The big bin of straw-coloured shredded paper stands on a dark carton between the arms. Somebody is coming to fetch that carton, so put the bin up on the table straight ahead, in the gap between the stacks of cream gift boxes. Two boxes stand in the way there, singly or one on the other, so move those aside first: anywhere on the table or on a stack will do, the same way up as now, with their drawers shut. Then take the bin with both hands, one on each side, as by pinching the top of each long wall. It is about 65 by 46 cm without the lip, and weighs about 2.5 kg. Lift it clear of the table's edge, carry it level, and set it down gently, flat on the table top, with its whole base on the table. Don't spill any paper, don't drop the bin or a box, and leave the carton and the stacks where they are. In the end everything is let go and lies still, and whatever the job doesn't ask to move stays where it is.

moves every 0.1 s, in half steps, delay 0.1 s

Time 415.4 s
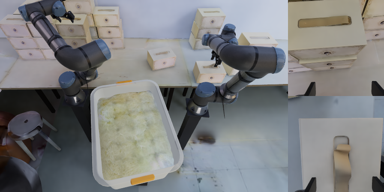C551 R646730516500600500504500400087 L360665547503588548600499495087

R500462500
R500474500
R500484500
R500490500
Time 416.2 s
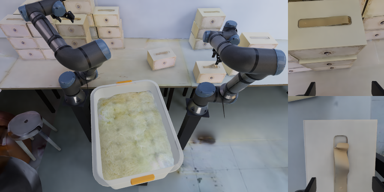C551 R646725516500600500504500400087 L360665547503588548600499495087

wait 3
R493500509
R472496534500498498500
R439492571497494496500
R395490612497490494500
R341488650497486492500
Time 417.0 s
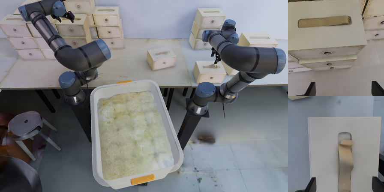C551 R643724519500600500505500400087 L360665547503588548600499495087

R284490676497482492500
R316494641497486494500
R268498644497484492500
R322502600497488494500
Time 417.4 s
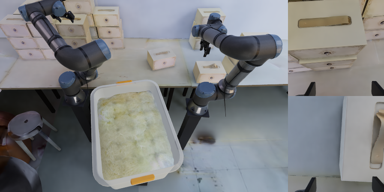C551 R623723538503600499511499401087 L360665547503588548600499495087

R264508606499486492500
R315508575499490494500
R248516578501486492500
R304514554501488494500
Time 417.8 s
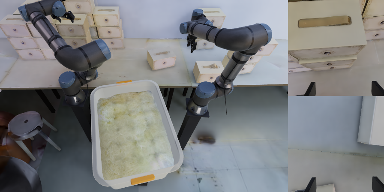C551 R601723549505600498516498401087 L360665547503588548600499495087

R238522547501486492500
R296518531501488494500
R238528517503486494500
R297524506501490494500
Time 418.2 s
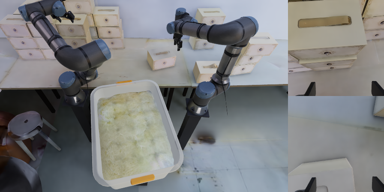C551 R571725557509600499522498402087 L360665547503588548600499495087

R250532489503488494500
R225538468505486493500
R275532469503488495500
R271536453505488495500
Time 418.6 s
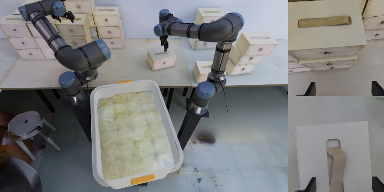C551 R542728556511599501527498404087 L360665547503588548600499495087

R297534448503490495500
R334530453503492495500
R382522464502494498500
R428516476
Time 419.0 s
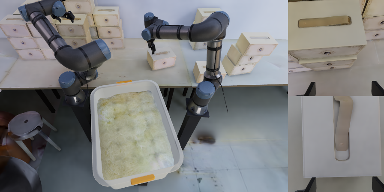C551 R517731551512599504531500405087 L360665547503588548600499495087

R462510487
R481508493
R492506497
R496504499
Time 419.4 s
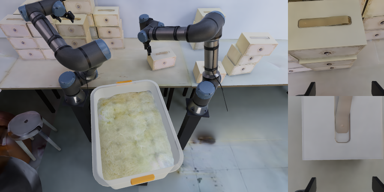C551 R511732549513599504532500405087 L360665547503588548600499495087

hold
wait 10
R502512500 L494504489
R504524499 L491508479498498500500
R504534501 L486510470496498501500
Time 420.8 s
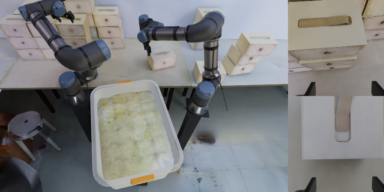C551 R511733549513599504532500405087 L360665547503588548600499495087

R506542501 L483514462494498501500
R506550503 L482514460494496501500
R506552503 L482516458494496501500
R506554503 L482516456494496499500
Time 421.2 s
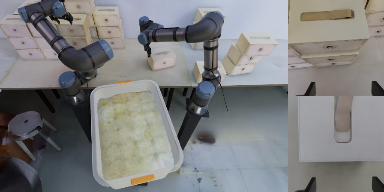C551 R511737549513599504532500405087 L358667543502589546600500496087

R506554503 L480516456494496499500
R506554503 L479516454494498499500
R510552503 L482516456494498499500
R513550504 L482516456494498501500
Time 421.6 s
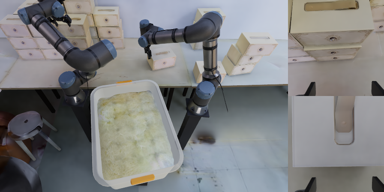C551 R512743549513599504532500405087 L356669538502590544600499498087

R517548506 L482516456494496501500
R523538509 L482516456494496501500
R532528512 L480516456494496501500
R538518515 L480516456494496501500
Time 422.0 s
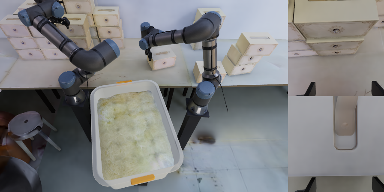C551 R514748550513599504532500405087 L354670533501591542600499499087

R543512518500502498500 L480516456494496499500
R545508520 L479516454494496499500
R545502520502504500500 L479516454494498499500
R545502520 L481516454494498501500
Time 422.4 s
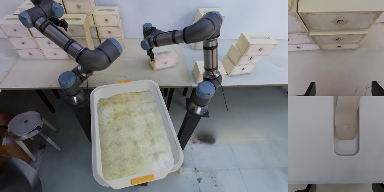C551 R518750552513599504532499405087 L351672528500592540600499500087

R545500520502504500500 L482516456494498501500
R545500520500506500500 L482516456494496501500
R545500522 L482516456494496501500
R545500522 L480516456494496499500
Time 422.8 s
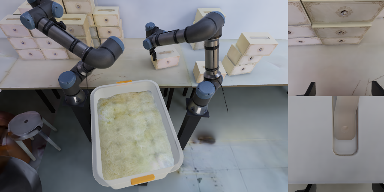C551 R524750554513599504530500405087 L349674522500593538600500501087

R545500520500504500500 L480516456494496499500
R547500520 L480516456494498499500
R547500520500506500500 L482516456494498499500
R547500520 L482516456494498501500
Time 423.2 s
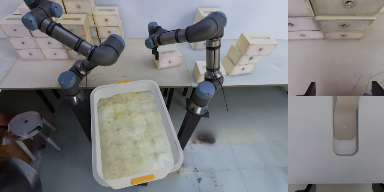C551 R529750556513599504528500404087 L347675517500593535600499503087

R547502520 L482516456494496501500
R547502520500506500500 L482516456494496501500
R547502518 L482516456494496499500
R547500518 L481516454494496499500
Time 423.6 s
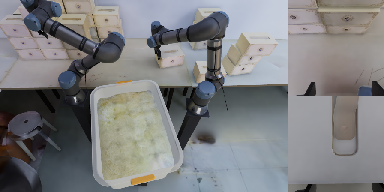C551 R535750559513599503526500403087 L344677512499594533600500504087

R547500518500504500500 L481516454494496499500
R547500518 L482516456494498499500
R547500518500506500500 L480516456494498499500
R547500518 L480516456494498499500
